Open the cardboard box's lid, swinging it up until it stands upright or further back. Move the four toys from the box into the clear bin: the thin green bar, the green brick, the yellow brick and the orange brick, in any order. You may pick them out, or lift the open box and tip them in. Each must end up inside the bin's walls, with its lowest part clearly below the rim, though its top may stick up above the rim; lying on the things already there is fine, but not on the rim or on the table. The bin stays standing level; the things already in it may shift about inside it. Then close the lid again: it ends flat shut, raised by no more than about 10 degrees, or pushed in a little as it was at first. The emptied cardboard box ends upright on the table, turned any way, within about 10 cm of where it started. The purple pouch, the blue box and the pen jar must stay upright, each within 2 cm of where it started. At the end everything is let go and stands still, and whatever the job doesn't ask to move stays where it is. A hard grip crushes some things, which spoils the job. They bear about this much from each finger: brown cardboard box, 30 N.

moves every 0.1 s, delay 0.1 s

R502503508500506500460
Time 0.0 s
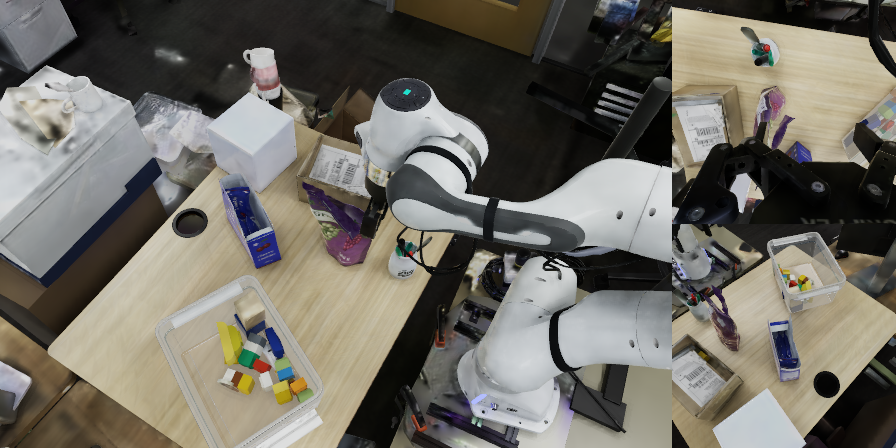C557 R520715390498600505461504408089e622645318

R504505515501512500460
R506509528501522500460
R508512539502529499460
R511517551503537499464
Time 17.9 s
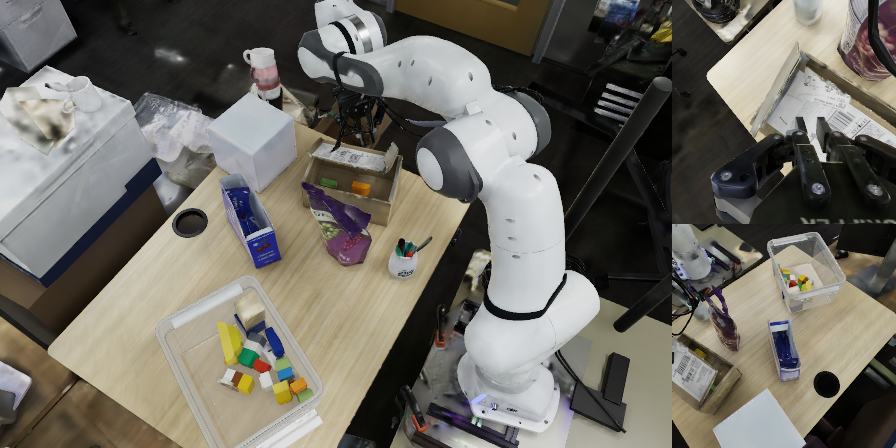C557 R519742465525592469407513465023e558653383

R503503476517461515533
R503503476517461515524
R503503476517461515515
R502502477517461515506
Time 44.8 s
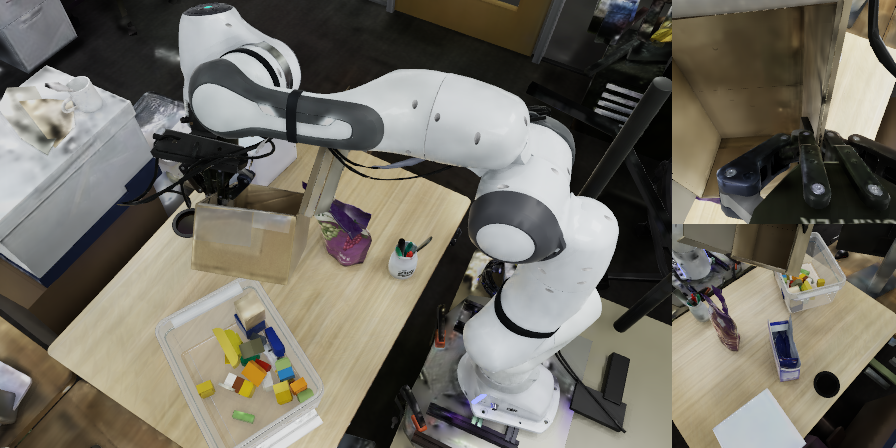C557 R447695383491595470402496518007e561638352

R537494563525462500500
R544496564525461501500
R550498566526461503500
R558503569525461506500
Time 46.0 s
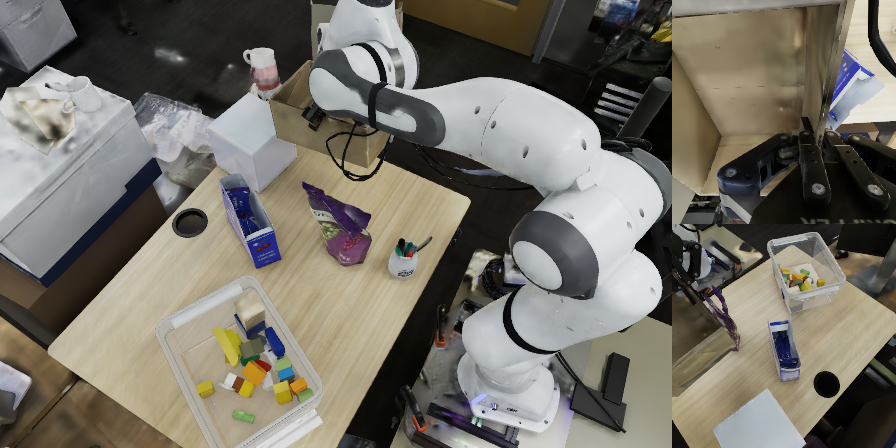C557 R490705443472595511448495415007e577634337

R534576526509480506500
R520585515507486504500
R512591508506491503500
R506594503506494502500
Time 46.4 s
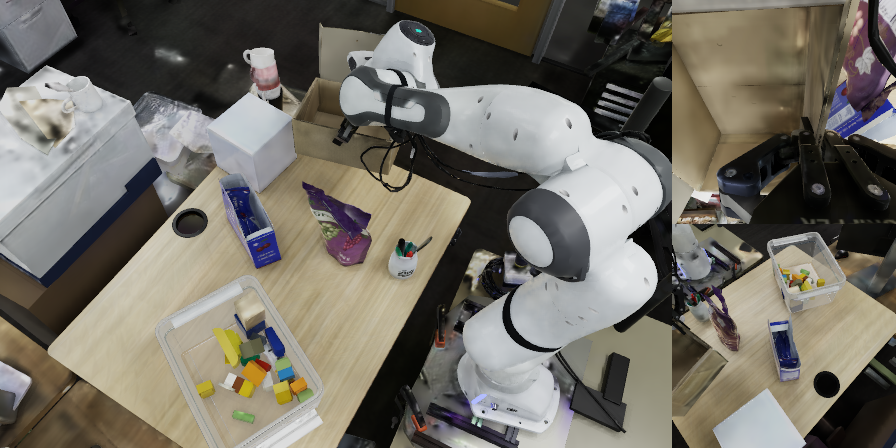C557 R501728450462592510465496406007e578634342

R506595501505496501500
R506586501505497500500
R507578503505497500500
R507560506505498500500
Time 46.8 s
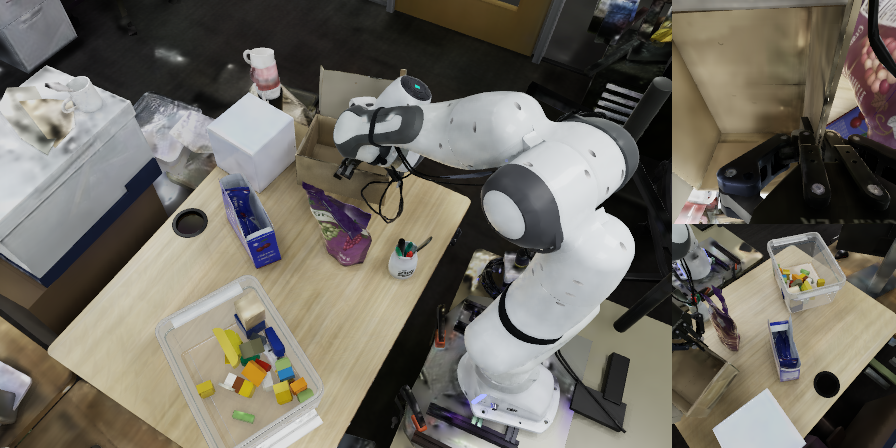C557 R501757449459591509468495405007e571636354

R506547507505498499500
R505532508505498499500
R502522508505498499500
R500513509505498499500
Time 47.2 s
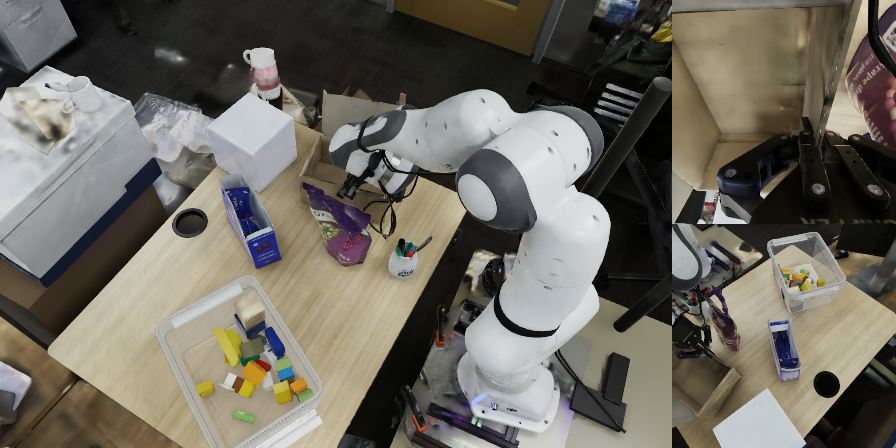C557 R503772448459591509469495405007e566640363

R500509509505499499500
R501505508504499499500
R502503508504499499500
R502501508504499499500
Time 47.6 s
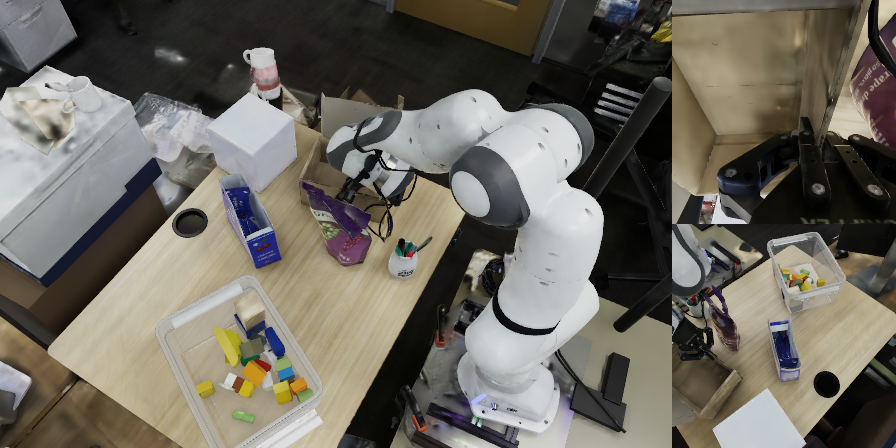C557 R502776448459591510469496405007e564641365

R503502507504499499500
R503502507504499499500
R503502507504499498500
R503502506503499499500
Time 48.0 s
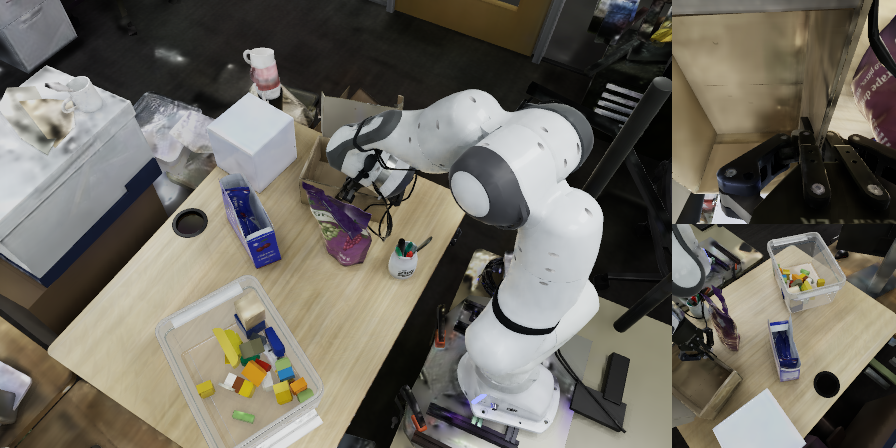C557 R502776449459590511469498405007e564641365

R503502505
R503502503
R503502502
R502502501
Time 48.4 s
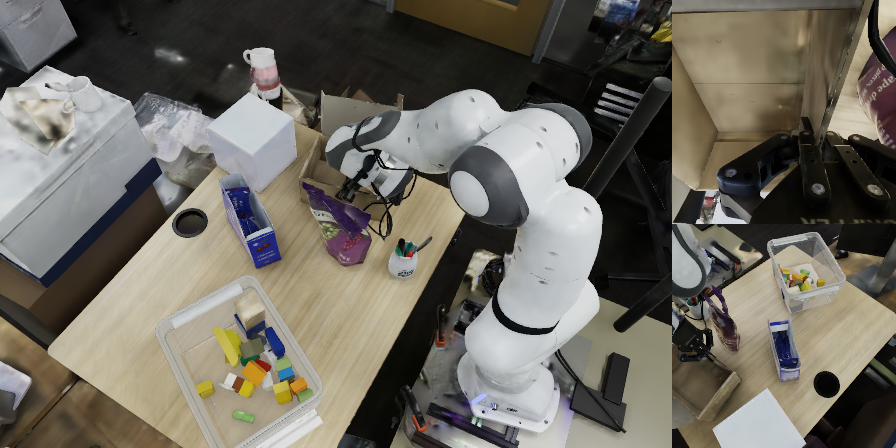C557 R502776450459590513470500405007e564641366

R502501500
R502501500
R502501500
R502501500
R501501500
R501501499
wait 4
R501501499499500499525
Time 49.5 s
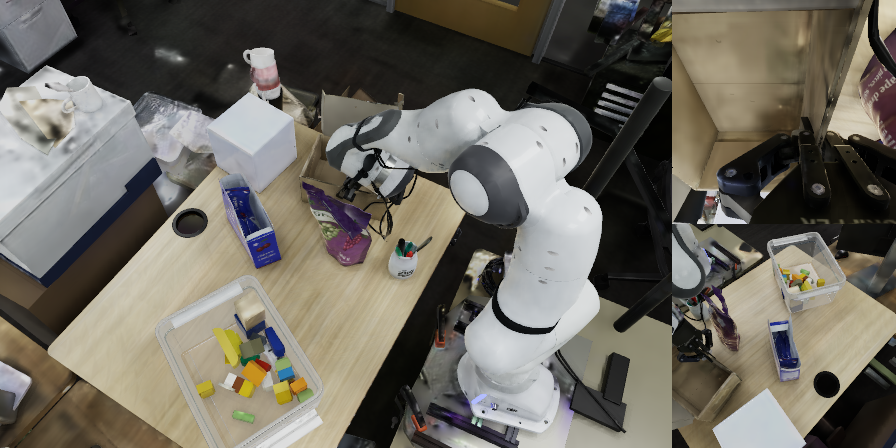C557 R502776451459590513470500405007e564641366

R501500499499500499525
R504492498499500499523
R506481497500500500514
R509462496500500500505
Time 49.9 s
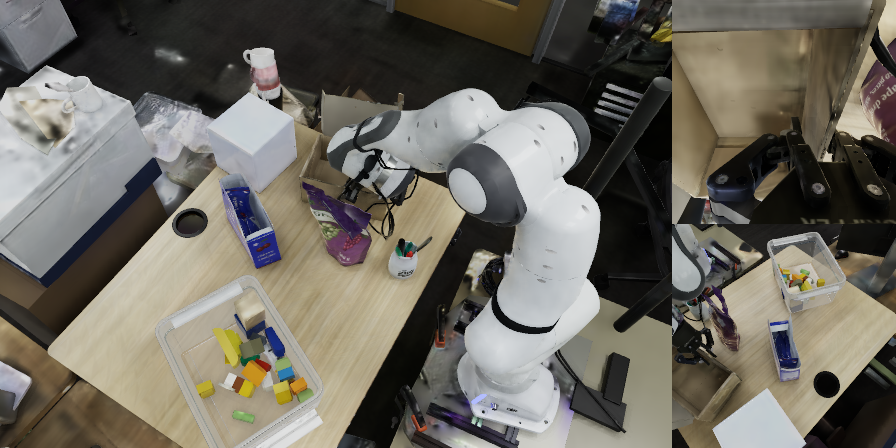C557 R504777451460591512470500405030e564641366

R513447494
R514430497498500498492
R515420501497501495492
R513412512495501491493
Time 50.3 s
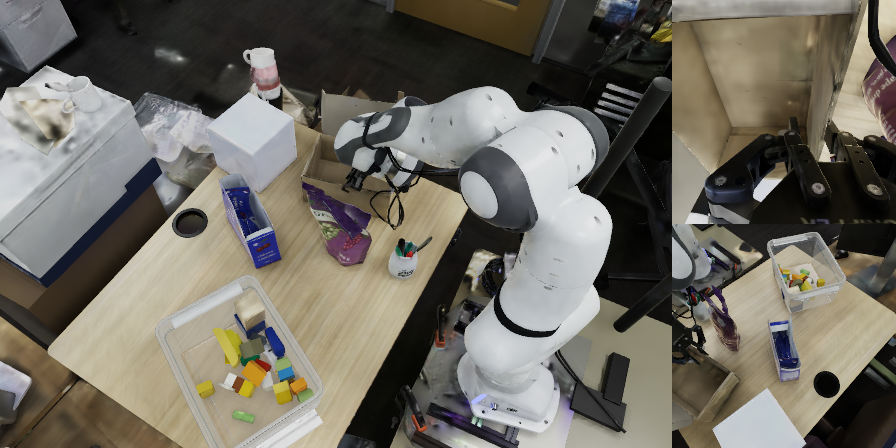C557 R508767454463592513471501404027e568639362

R510409523494502488500
R508411534494502486500
R507416543494502484500
R508432553494502484500
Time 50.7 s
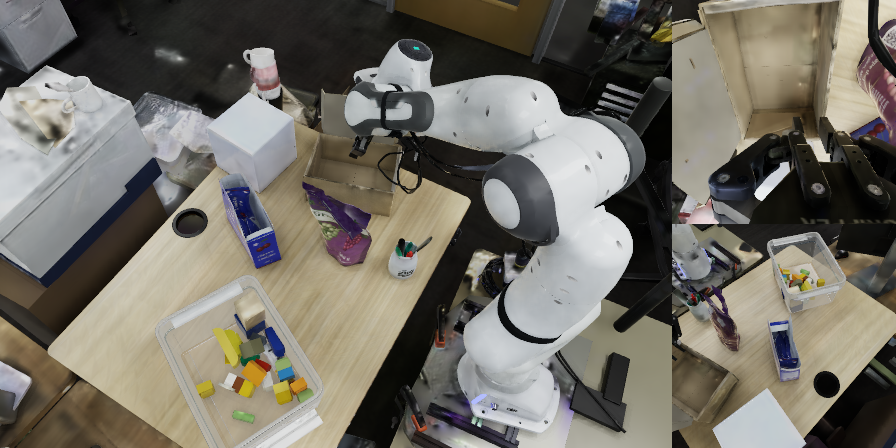C557 R512742462474596508472501404024e573636356

R508447563494502484500
R509470577494503485500
R510487587494503486500
R508502585495502488500
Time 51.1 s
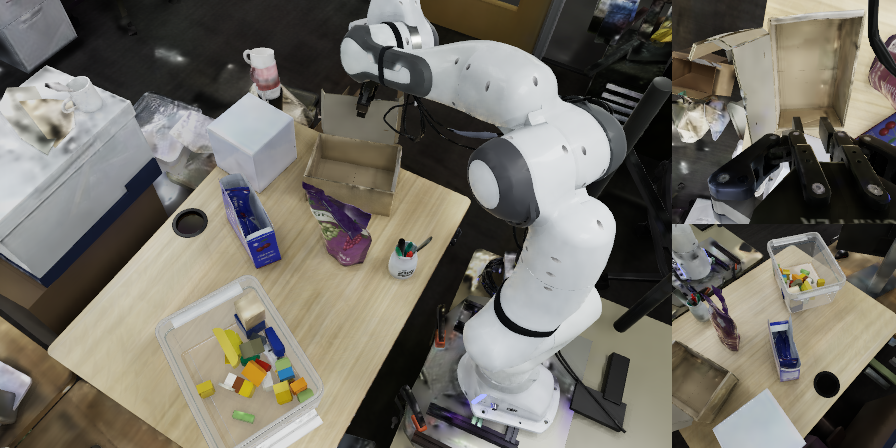C557 R516726479489599504472501404024e570640366

R506511578496502490500
R502519557497501492500
R498523539498500494500
R494520517499500496500
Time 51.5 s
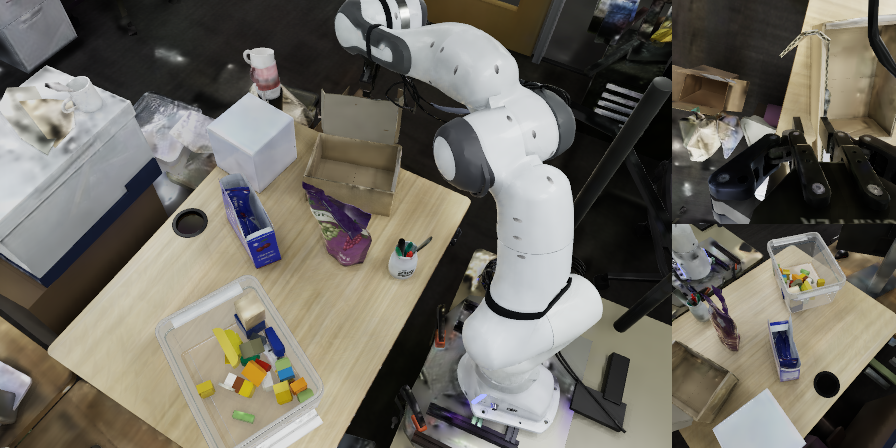C557 R520733500497600501470500405024e563652385

R493515502
R490502485
R486492474
R482487458
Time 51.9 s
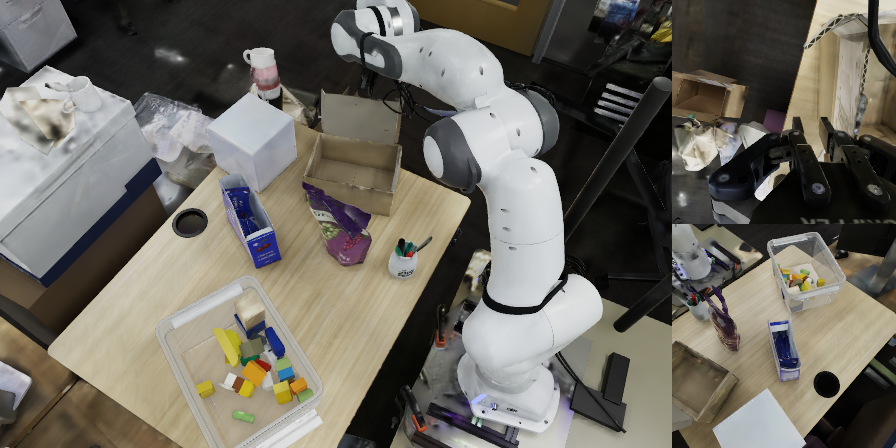C557 R519742503499600498470498405024e561657390

R481486445
R481492435
R483499430
R486510430
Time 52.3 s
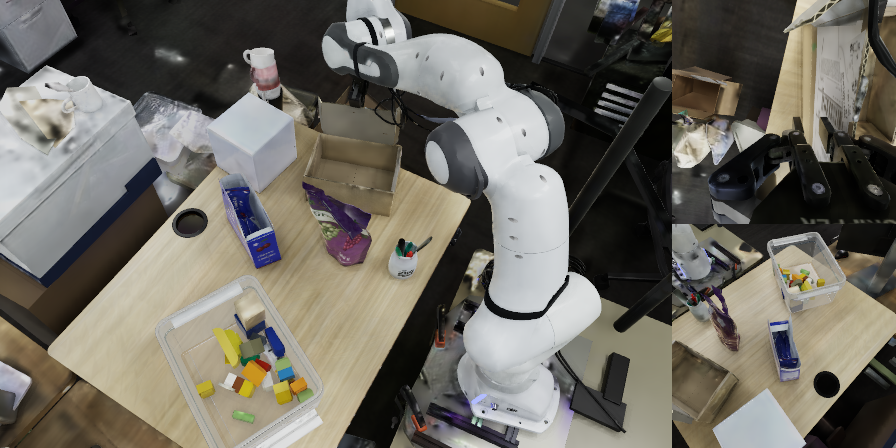C557 R513743492499600499471499404024e561652384

R489518433
R492525440
R494529447
R497528457
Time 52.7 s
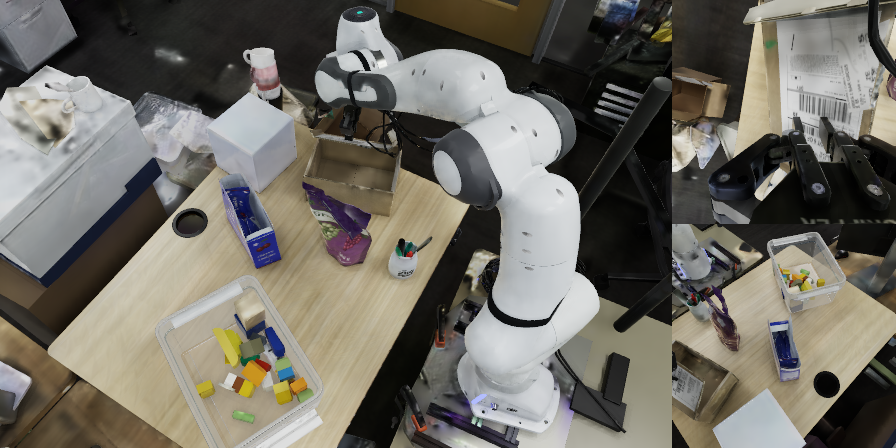C557 R509751477499600498471498404024e561647376

R498526465
R499519474
R499515480
R499508485
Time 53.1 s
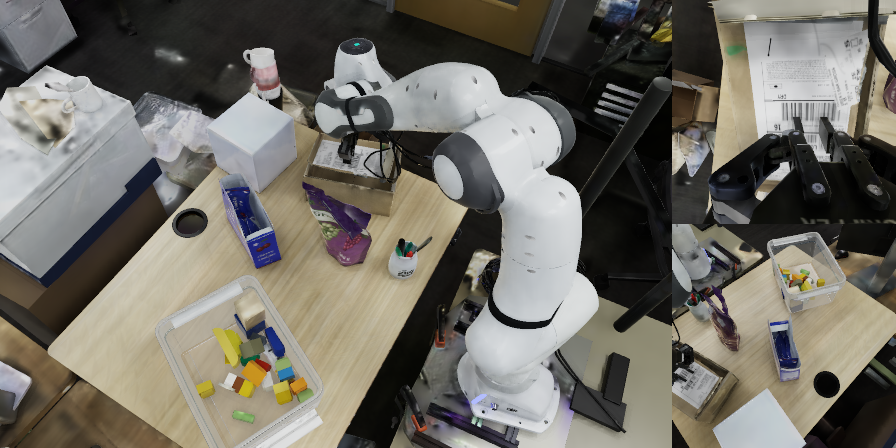C557 R508763469500600498471498404024e561646375

R498505488
R497499491
R496496492
R496493493
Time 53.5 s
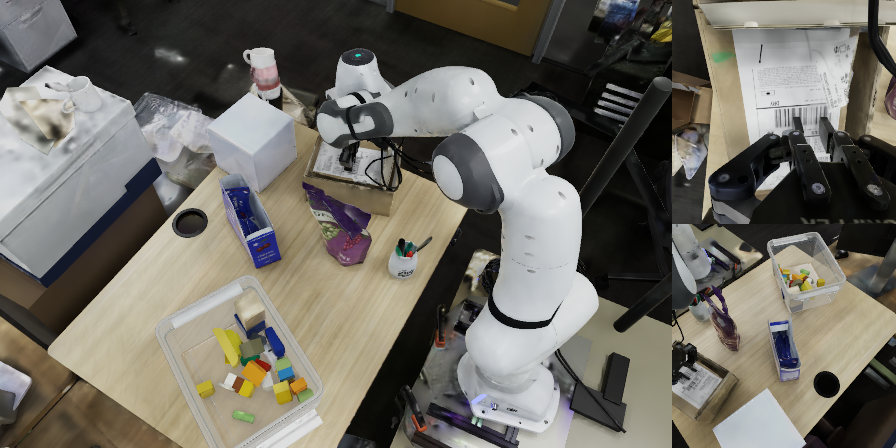C557 R509767467500600498471498404024e560646375

R495492494
R495492494
R495492494
R496492494
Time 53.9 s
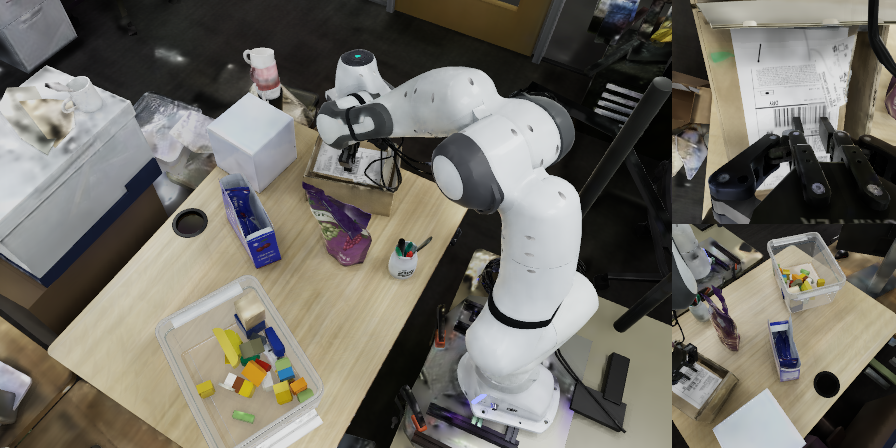C557 R509767467500600499470499404024e560646375

R499493494
R501494496
R503496497
R503498499
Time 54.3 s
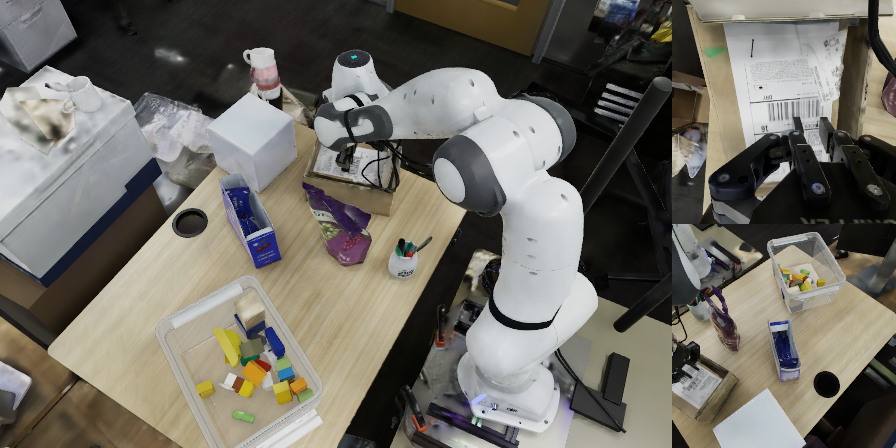C557 R507765466500600500470500405024e561646373

hold
hold
R501501502
R501501502
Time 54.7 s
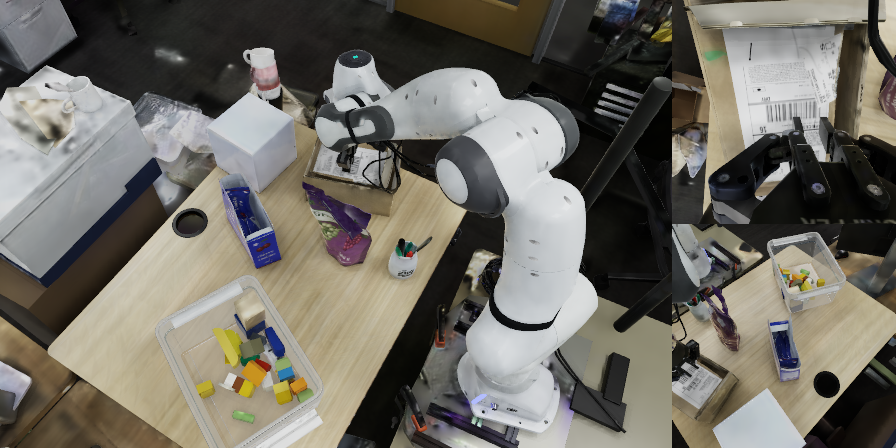C557 R508765465500600500470500405024e561645372

R500501502
R500501502
R500501502
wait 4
R499487501
R499474501
R499451501
R501432499
R501429497499499500540
R502435495499500500540
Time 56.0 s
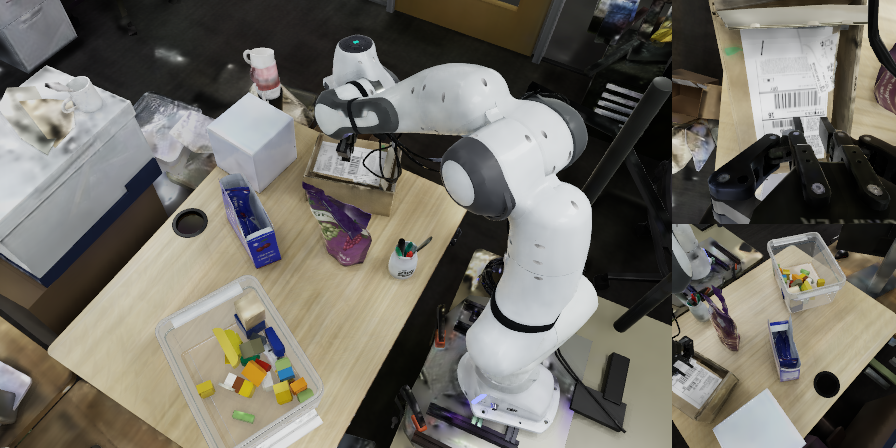C557 R507756467500600501470501405024e563643370

R502458494498500499540
R502479494498500499540
R501493496497500499540
R501499496497500499536
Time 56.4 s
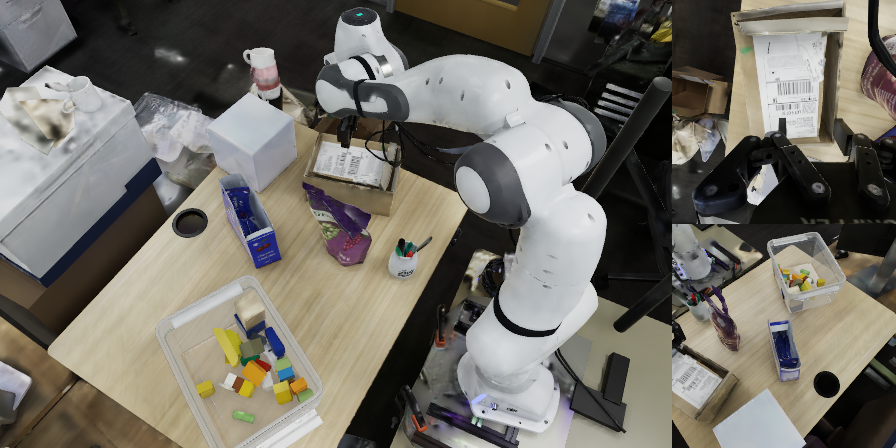C557 R508740467499600502470502405058e566640365

R500499497498500499527
R500499497498500499518
R499499498498500499509
R498499499
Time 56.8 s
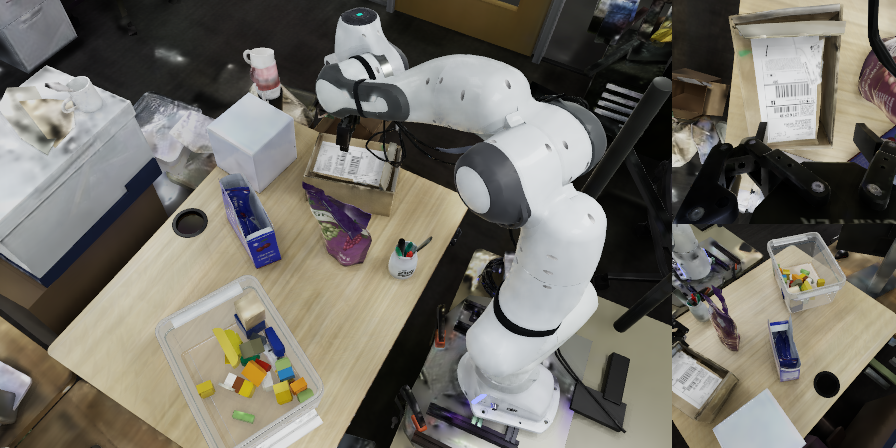C557 R508740466500600501470501405089e566640365

R498499501
R498500501
R498501501
hold
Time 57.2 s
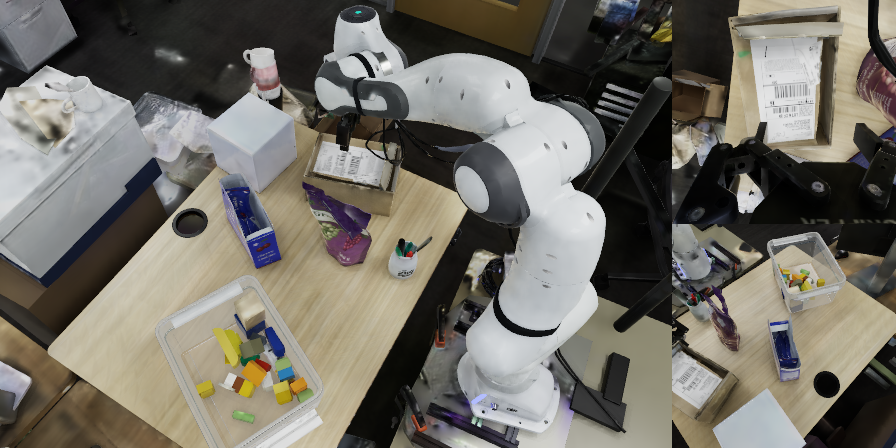C557 R508740466500600500470500405089e566640365

hold
hold
hold
hold
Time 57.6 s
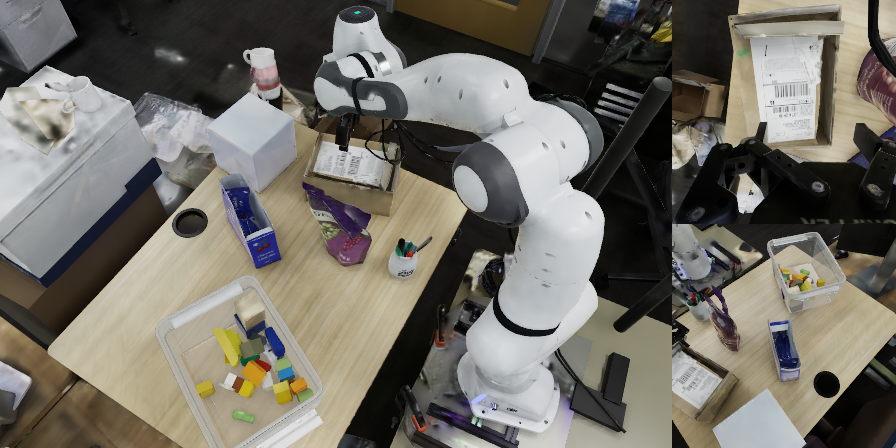C557 R508740466500600500470500405089e566640365

hold
hold
hold
hold
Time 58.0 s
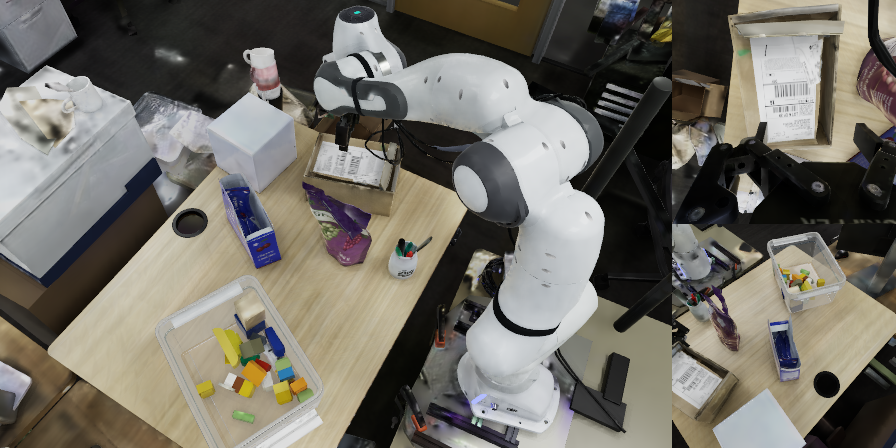C557 R508740466500600500470500405089e566640365

hold
hold
hold
hold
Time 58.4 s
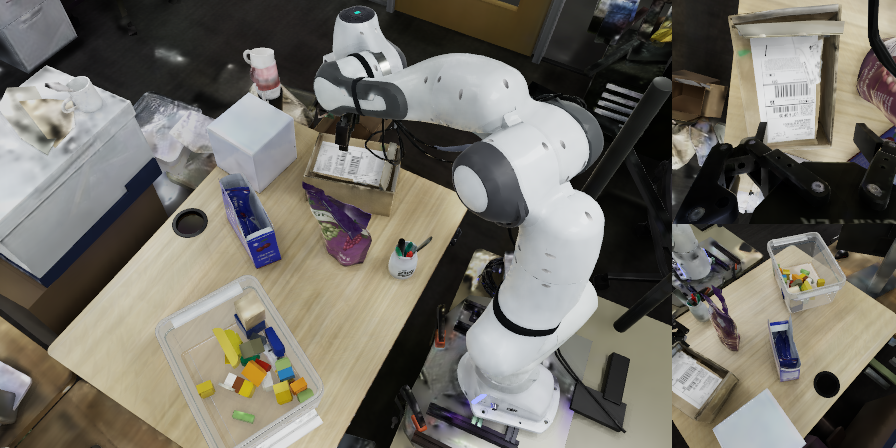C557 R508740466500600500470500405089e566640365

hold
hold
hold
hold
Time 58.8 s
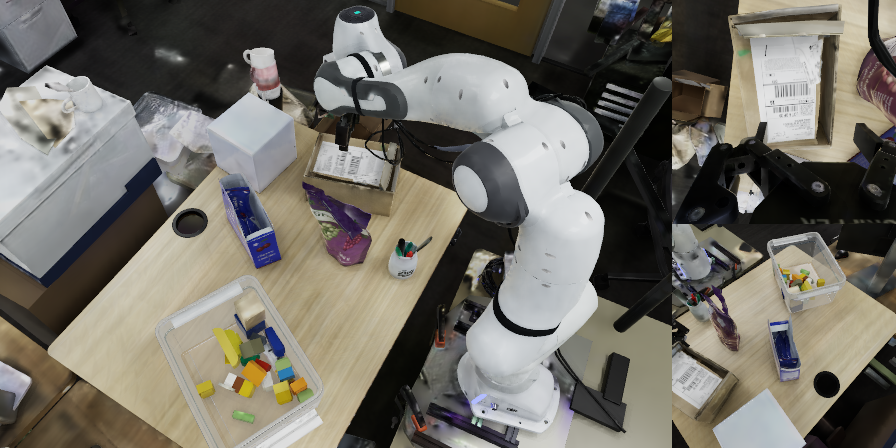C557 R508740466500600500470500405089e566640365

done
